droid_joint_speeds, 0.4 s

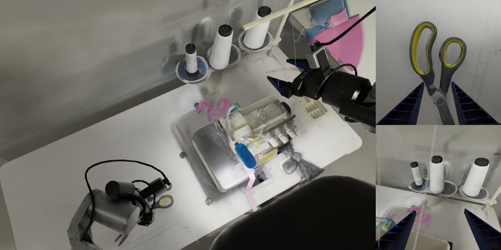R joints 25 -84 -5 -112 10 -1 -4, 439 -409 290, 89 24 -40, 26 -96 1, 88. L joints -26 39 -41 -104 45 76 122, 296 122 40, 5 -26 -96, -99 -16 0, 51. Camera 161 42 924, 35 -18 -92, -45 -89 0

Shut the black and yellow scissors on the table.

[-1.61, 0.35, 1.35, 0.33, -0.04, 0.46, -0.15, 0.23, -0.06, -0.01, -0.06, 0.29, 0.12, -0.17, 0.39, 0.90]
